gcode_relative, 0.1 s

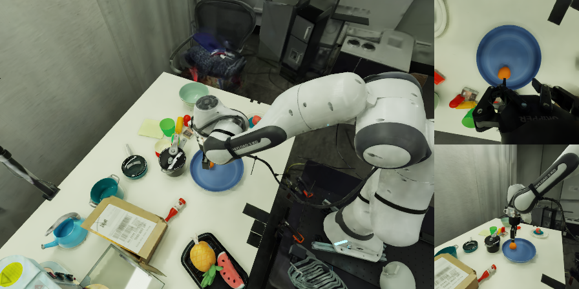R 594 16 129, 1 0 -100, -31 95 0, 72. Camera 349 433 955, 25 -51 -83, -90 -44 0

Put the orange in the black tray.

G91 G1 X2.0 Y-4.9 Z-3.2 A-0.1 B0.1 C0.5 S72.1
